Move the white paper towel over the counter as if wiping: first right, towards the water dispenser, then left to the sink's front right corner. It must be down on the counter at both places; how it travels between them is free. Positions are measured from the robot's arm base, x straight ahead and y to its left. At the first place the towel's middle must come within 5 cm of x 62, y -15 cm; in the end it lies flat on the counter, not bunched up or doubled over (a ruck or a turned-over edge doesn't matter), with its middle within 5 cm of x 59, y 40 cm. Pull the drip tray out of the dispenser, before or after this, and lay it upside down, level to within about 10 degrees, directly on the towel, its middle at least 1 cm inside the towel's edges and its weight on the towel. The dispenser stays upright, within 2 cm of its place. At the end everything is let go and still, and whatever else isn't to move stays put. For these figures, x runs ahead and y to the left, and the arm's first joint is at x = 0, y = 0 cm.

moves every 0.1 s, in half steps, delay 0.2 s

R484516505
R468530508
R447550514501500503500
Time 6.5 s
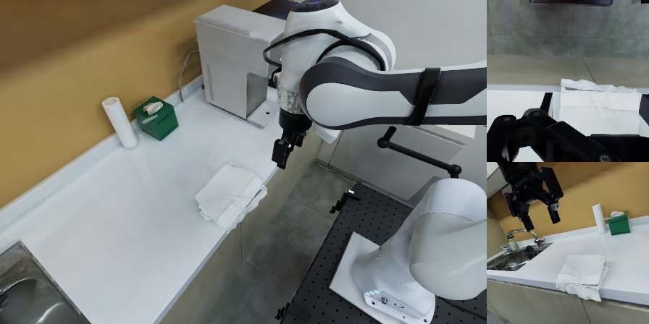C551 R530622349505600498443501418084e621536281

R431562517
R422570519
R419572518499504504500
R416570519
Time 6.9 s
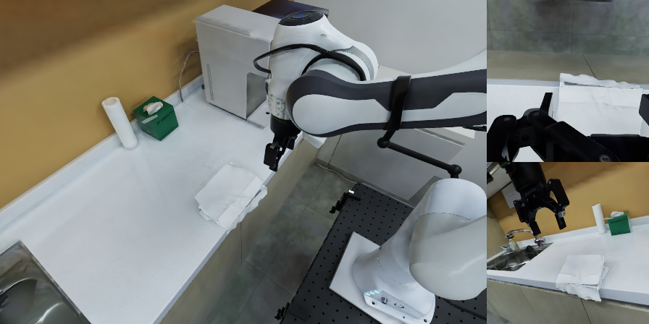C551 R524628352504600499444501417084e617535284

R415566521501504504500
R413562522
R411562521
R411562521
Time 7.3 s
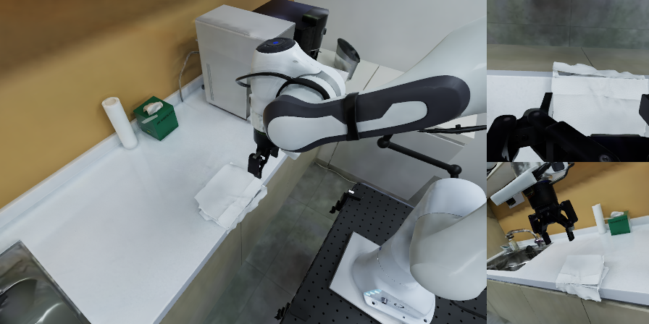C551 R513640355503600500444501417084e605533292

R411566521499504504500
R413570522
R415572521
R422574519
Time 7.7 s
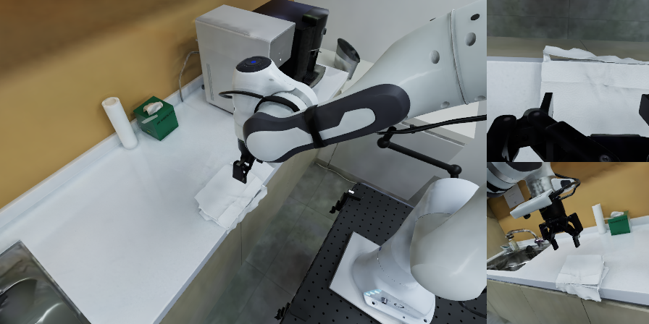C551 R505649357502600500444501417084e595533299

R432570516
R441562512501504504500
R450550511
R457538509
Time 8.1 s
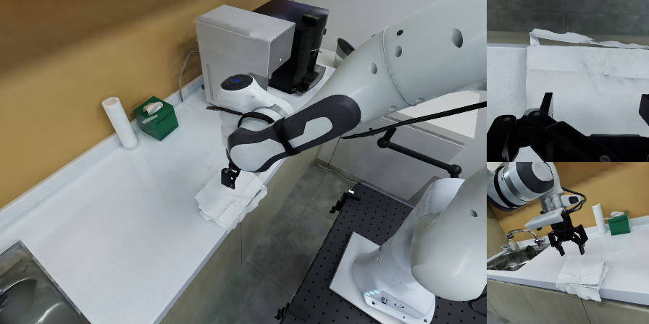C551 R496660359502600499443501418084e584535306

R464528507
R468522506
R473518506
R475516506
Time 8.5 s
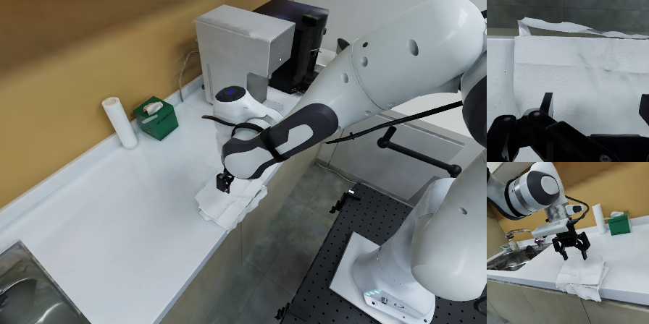C551 R493667360501600499443500418084e578537310

R475516506
R475516505
R475516505
R478510503
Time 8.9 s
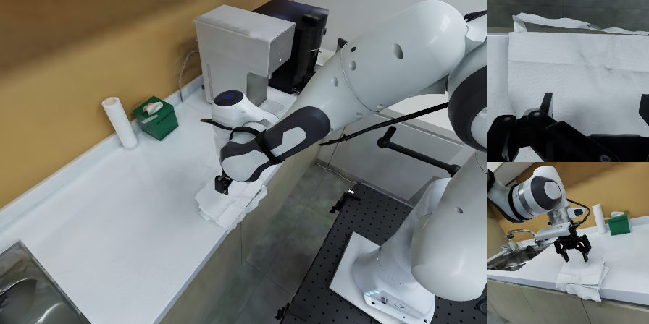C551 R491671360501600499443500418084e575538311

R480504504
R482498505
R484496505
R486496504
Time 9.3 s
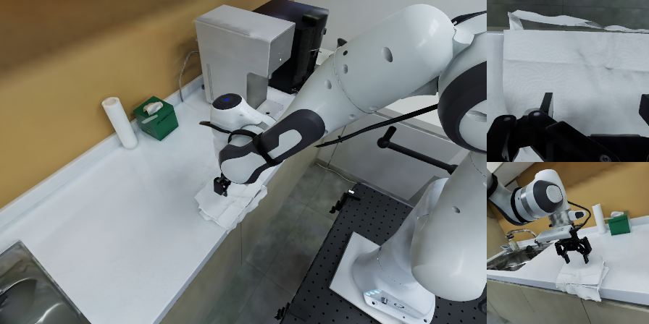C551 R490672361501600499443500418084e574539312

R493500502
hold
hold
hold
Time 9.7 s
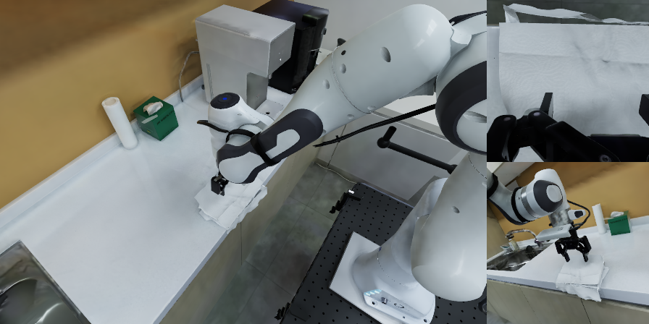C551 R488672361500600500442500419084e573539313

hold
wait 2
R502514501
R502530501
R503548499
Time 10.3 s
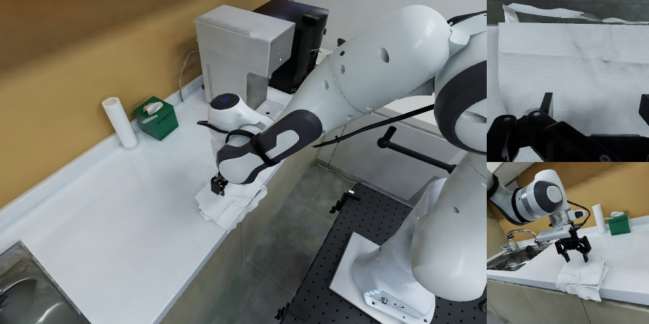C551 R488672361500600500442500419084e572539313

R503558497
R506558496
R506550496
R508534496
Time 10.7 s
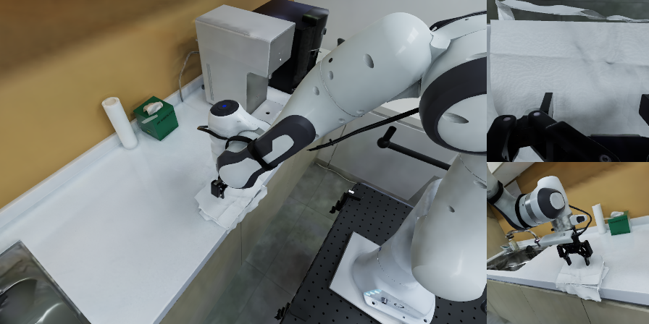C551 R488679361500600500442500419084e569541315

R508524496
R508518496
R508518496
R508516496
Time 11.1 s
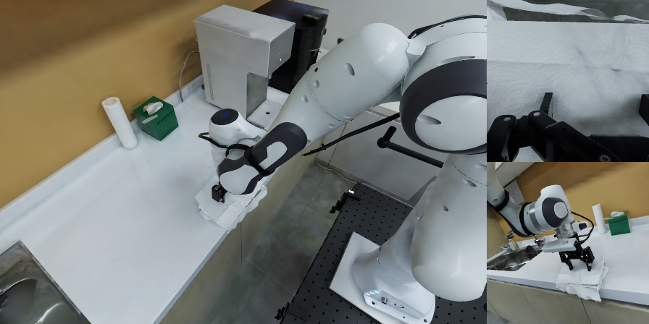C551 R488684361500600500442500419084e566543317

R508518496
R508520496
R508518496
R508514496
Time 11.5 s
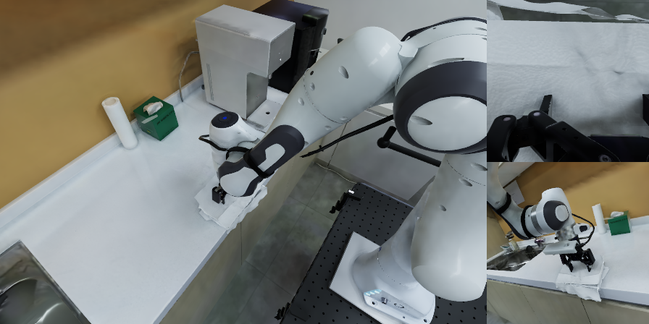C551 R488686361500600500442500419084e565544318

R508512496
R508512496
R508512496
R508512496
R508510496
R508510496
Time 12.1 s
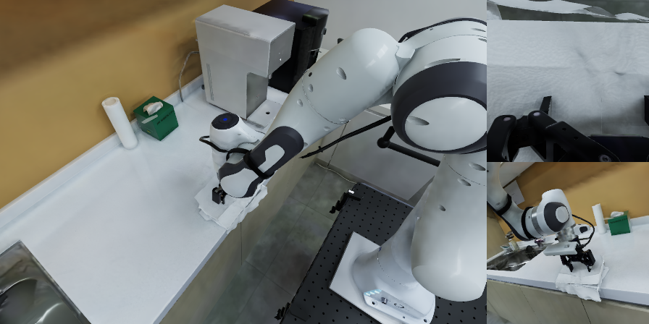C551 R488687361499600500442500419084e565544318

R509510497
R509508497
R509508497
R509508497
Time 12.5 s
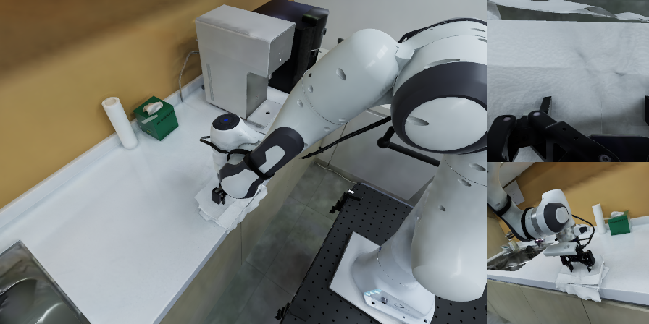C551 R488687361499600500442500419084e565544318

R508508496
R509508497
R509508497
R508508496
R509508511
R508506528
R507504557
R506502586
R506504586
R506506597497496497500
R507506599495496496500
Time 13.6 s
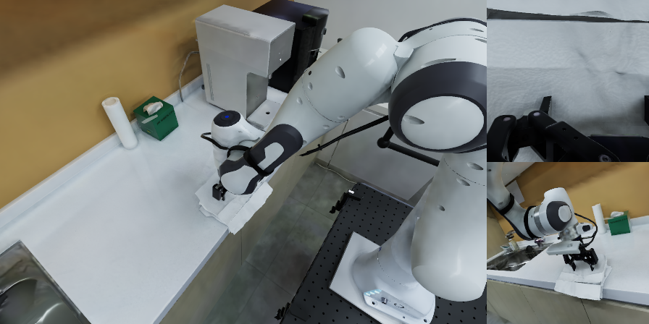C551 R488686368498600502441500420084e564545320

R508506604495496496500
R508506610495496496500
R506506611493496496500
R506506611493496496500
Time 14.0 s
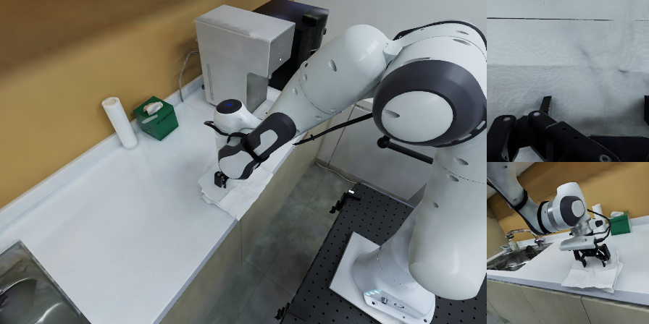C551 R489686381498600503441501419084e563547324

R504506611492496498500
R504506611494496498500
R502506610494498498500
R501506606492498499500
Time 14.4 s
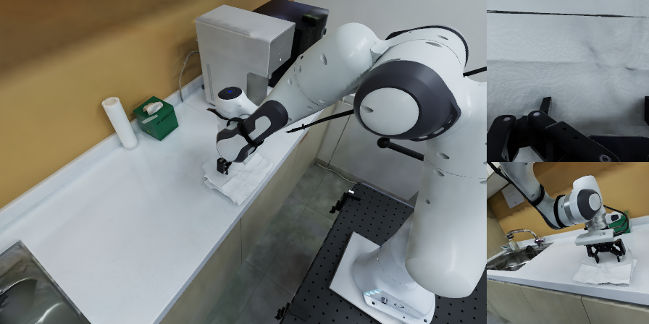C551 R490686394500600503441502419084e561551330

R501506599492498499500
R500506589492496499500
R499506575494496500500
R498504563493498502500
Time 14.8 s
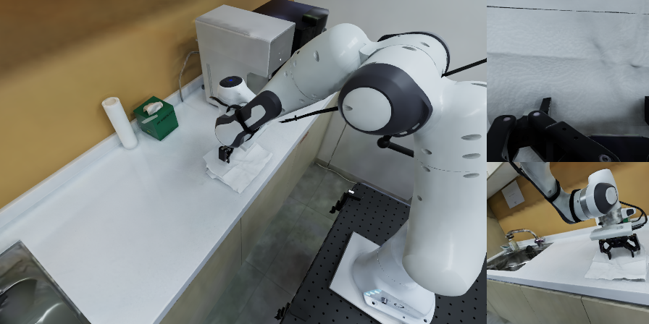C551 R491686407500600503441503419084e560555335

R498504552493498502500
R500504544493498502500
R500504540493498502500
R501504536493496502500
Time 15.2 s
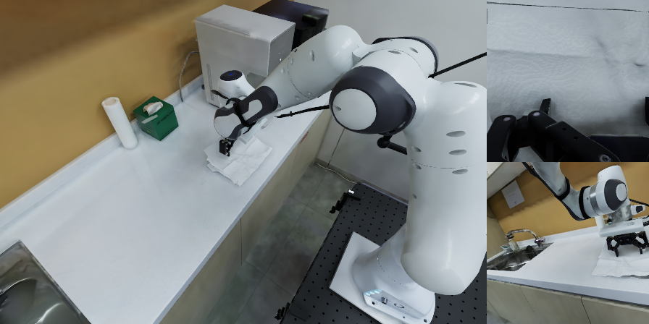C551 R491686415501600503441503419084e559559339

R501502534493496502500
R503502535493498502500
R504502533493498502500
R503502528493498502500
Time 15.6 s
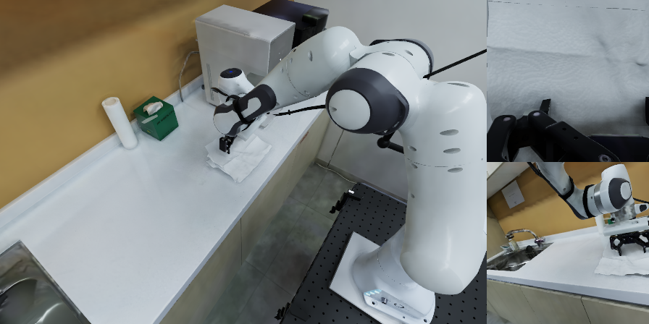C551 R491687418501600503441503419084e559560341

R503502522494498500500
R503502518494498500500
R501502515493498502500
R502502513493498502500
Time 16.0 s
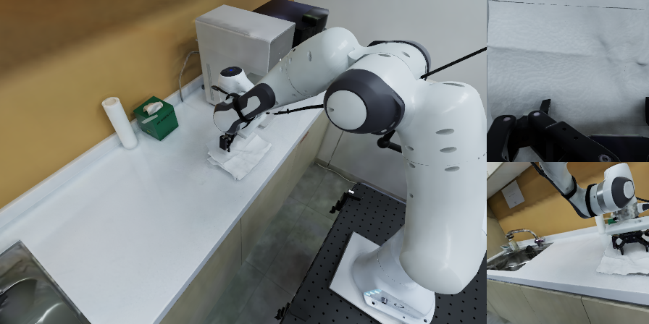C551 R491687420501600503441503419084e558561342

R502502513493498502500
R502502513493498502500
R502502513493498502500
R502502513493498502500
R502502513493498502500
R502502513493498502500
R502502513493498502500
R502502513493498502500
R492502493493498502500
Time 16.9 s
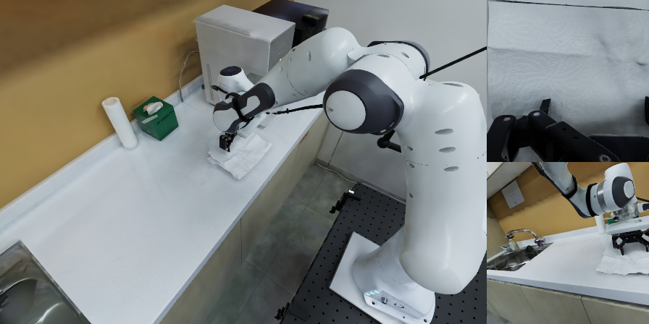C551 R491687420501600502441503419084e558561342

R480502472493498502500
R465502446493498502500
R452502421493498502500
R443502397493498502500
R454504409493498502500
R460504403493500502500
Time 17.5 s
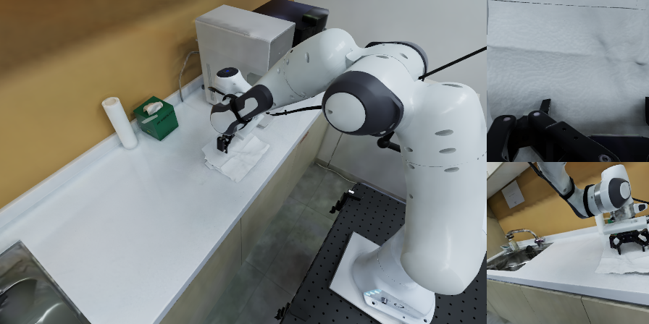C551 R486686416501600502442502419084e557561340

R465504400493500502500
R462504391494500500500
R472502407494500500500
R471502402494500500500
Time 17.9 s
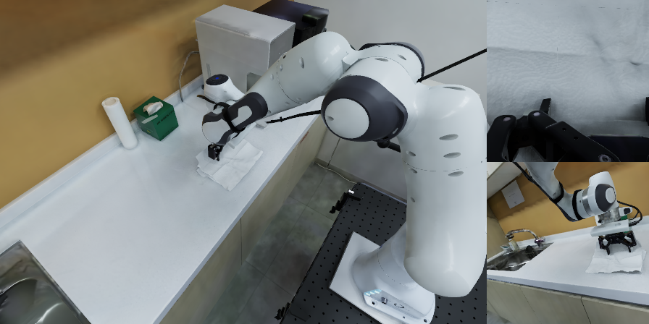C551 R479687406500600502442502418084e554560336

R472502400
R468502393
R477502408
R474502405
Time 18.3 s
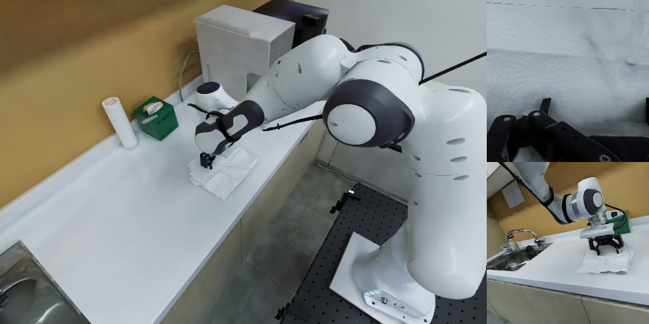C551 R474687396500600502442502419084e553559333

R473502403
R467502395
R476502412
R475502410
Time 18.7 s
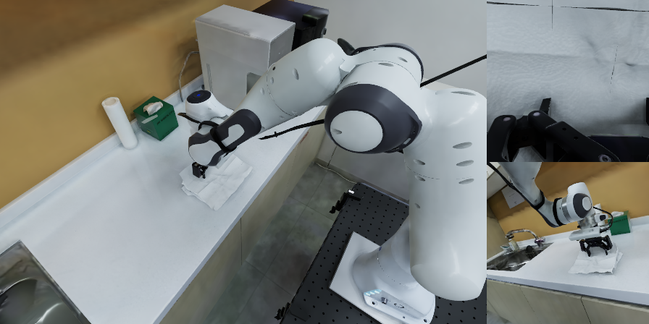C551 R468687386500600502442501419084e551558329

R475502408
R468502397
R478502413
R475502410
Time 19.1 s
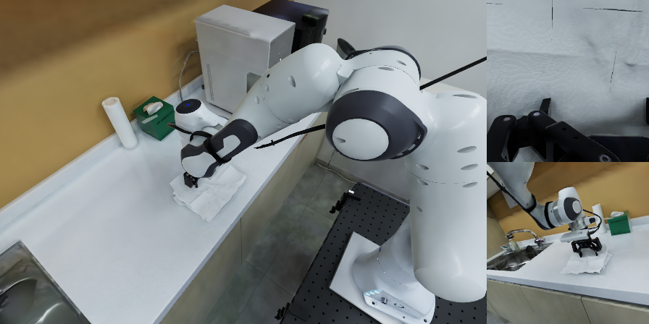C551 R461687374500600502442501419084e549557325

R475502408
R470500400
R477500417
R476502414
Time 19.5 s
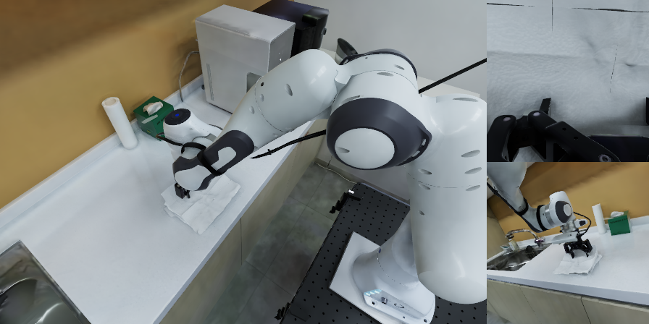C551 R456687364499600502442501419084e548557322

R472502413
R465502407
R472502424
R467502422
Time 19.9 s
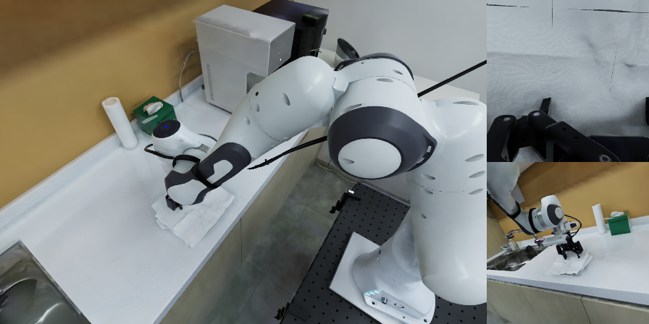C551 R451687353499600501442501419084e546557318

R463502421
R455502412
R462502429
R461502426
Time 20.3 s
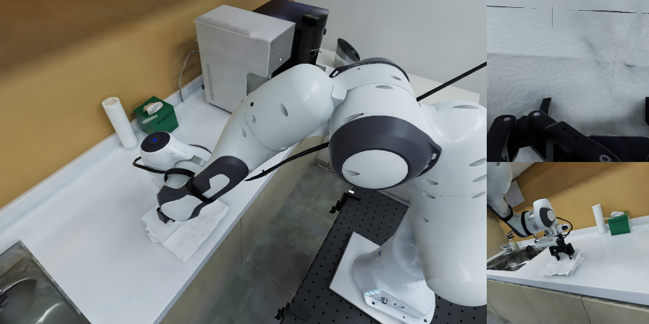C551 R447687342498600501442500418084e544558314

R460502424496500494500
R455502414496500494500
R462502429496500494500
R461502426496500494500
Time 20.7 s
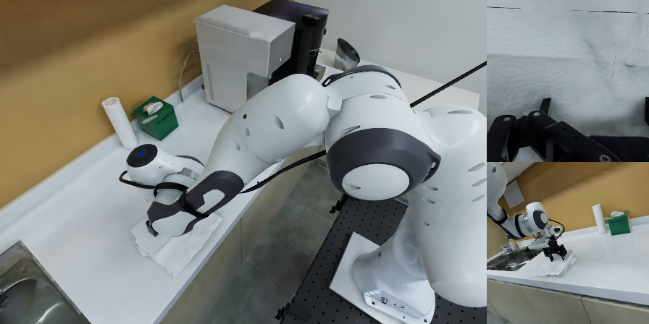C551 R442687333498600501442500418084e542559312

R460502424496500494500
R452502415497500495500
R462502431497500495500
R460502428497500495500
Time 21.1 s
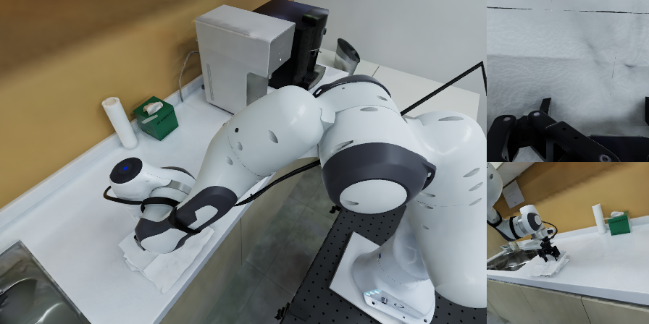C551 R435687322498600501442500418084e539561308

R464502431496500494500
R463502433496500494500
R466502438496500494500
R471502446496500494500
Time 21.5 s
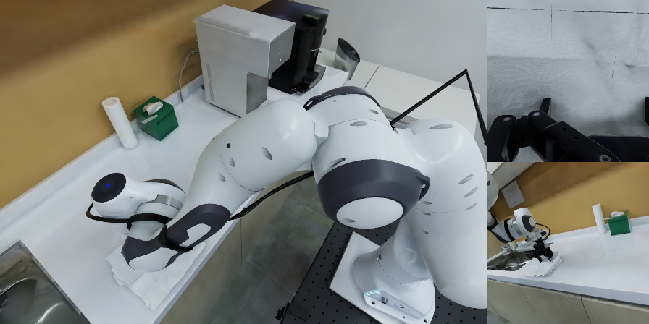C551 R430687312498600501442500418084e536564305

R475502454496500494500
R479500462496500494500
R482500465497500495500
R485500468497500495500
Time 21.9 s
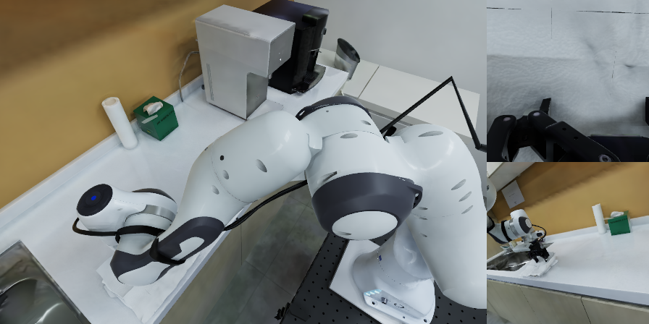C551 R427687307498600501442500418084e535566303

R485500468497500495500
R487500468496500494500
R487500470496500494500
R491500476496500494500
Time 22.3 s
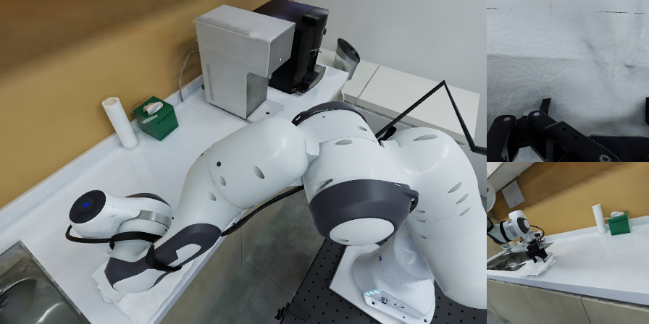C551 R425687304498600502442500418084e533568301

R492500479496500494500
R495500482496502494500
R497498484495502496500
R497500484
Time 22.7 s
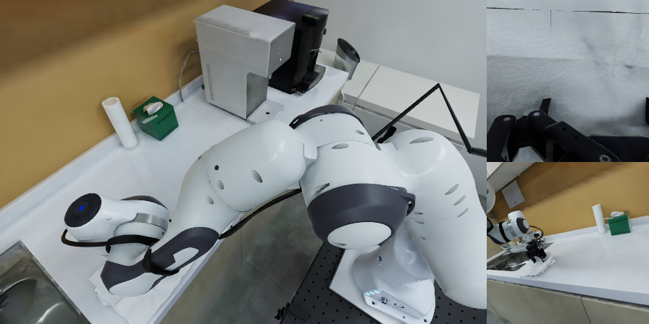C551 R424687302498600502442500418084e533569301

R497500484
R498500487
R500500487
R499500489
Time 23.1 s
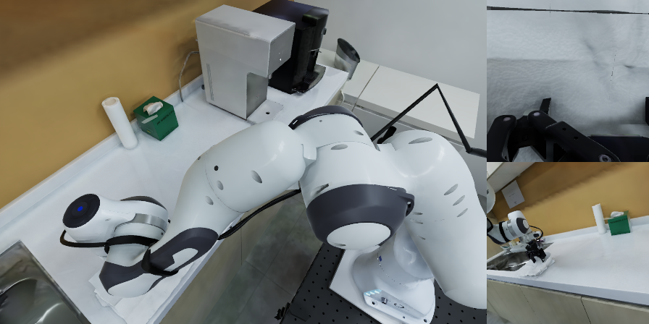C551 R424687302499600501442500419084e533569301

R499500489
R499498489
R499498489
R499498489
R499498489
R499498489
R499498489
R499500489
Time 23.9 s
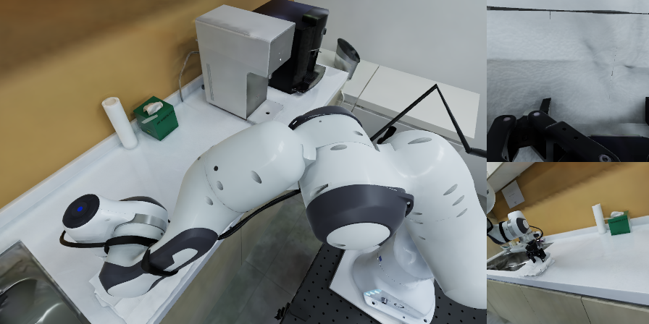C551 R424687302499600501442500419084e532569301

R500500494
R501500496
hold
hold
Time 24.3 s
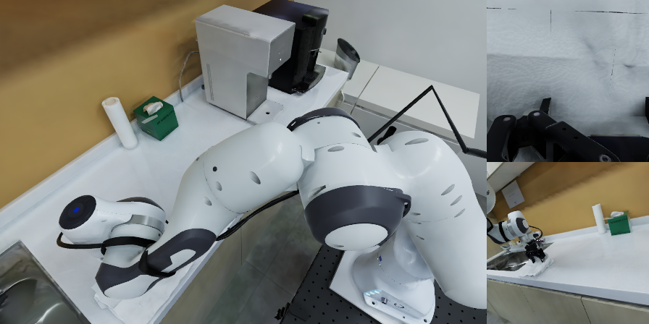C551 R424687301500600500442500419084e532570301

hold
hold
hold
hold
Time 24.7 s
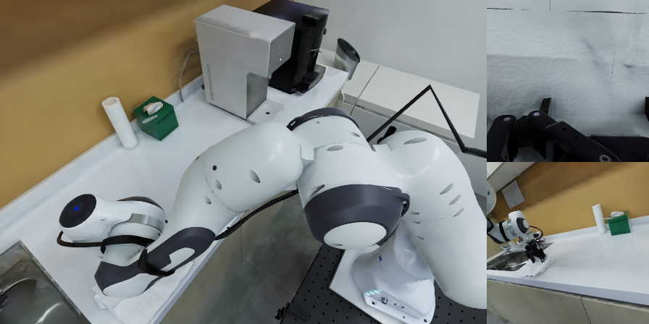C551 R424687300500600499441500419084e532570301

hold
R504476501
R505452504
R513408513
R519366525501502503500
R534364549499508508500
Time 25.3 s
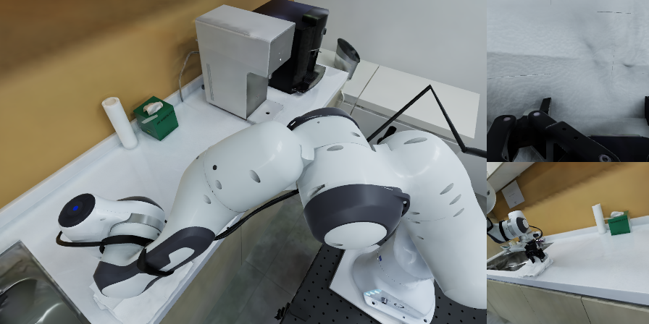C551 R424685300501600499441499419084e533568301

R552380567496514511500
R573410581496518511500
R567442564497514510500
R569458565498514512493
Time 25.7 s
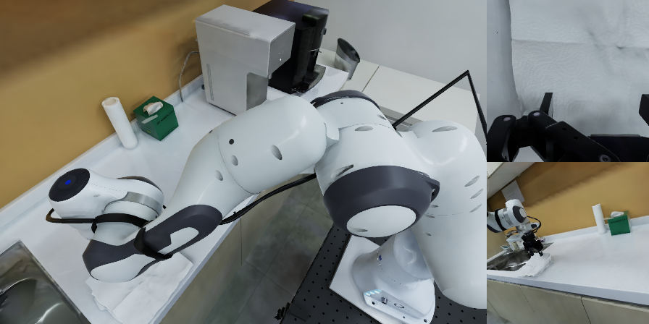C551 R426670306498600496436496423084e539561303

R569466565497516516493
R577466574496520518494
R567466564499516516500
R571462567499516516500
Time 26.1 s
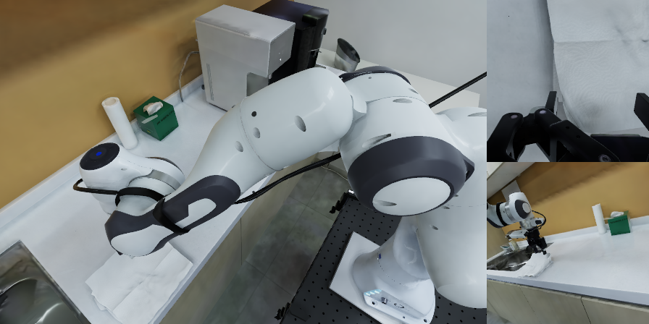C551 R434668315493600493430490429077e546554306

R572460568499518516500
R578460576498522518500
R567462564499518515500
R571462567501518517492
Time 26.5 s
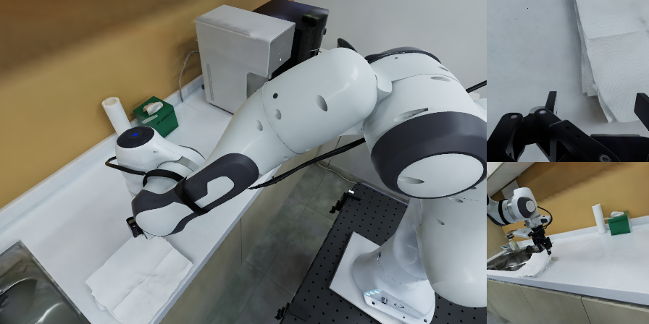C551 R441667324487599491424484437077e553549308

R572462570501518517492
R578462576498520518495
R569466565501516515500
R571464567501518515500
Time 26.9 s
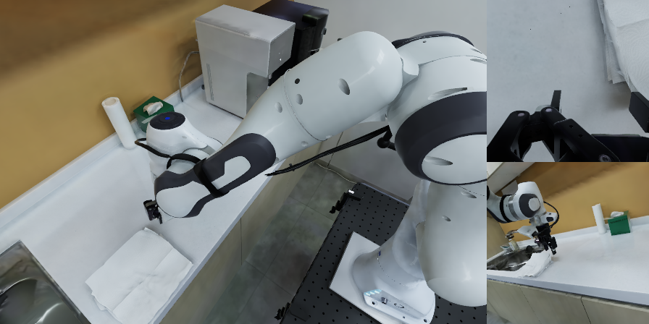C551 R447665331482598489420479444069e559545309

R572464570501520517500
R576462575498522518500
R567466564501518515500
R571466567501518515492
